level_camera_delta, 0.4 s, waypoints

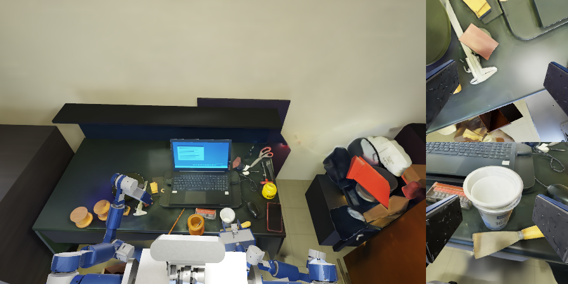R 102 1123 483, -12 56 82, 99 -1 14, 69. L -360 1087 601, 10 96 24, 91 1 -42, 85. Camera 1245, 1 73 68, 100 -1 0

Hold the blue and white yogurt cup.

R503555481546497507503 L500500500500500500501
